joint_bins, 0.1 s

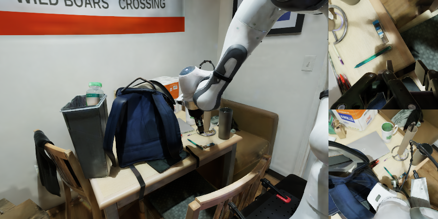R joints -2 12 0 -134 -41 147 -27, 534 -69 167, 11 -38 -92, -81 50 -30, 40. Camera -61 516 588, 80 -49 -35, -54 -84 -4

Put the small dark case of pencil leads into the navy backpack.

128 137 126 134 119 127 116 118
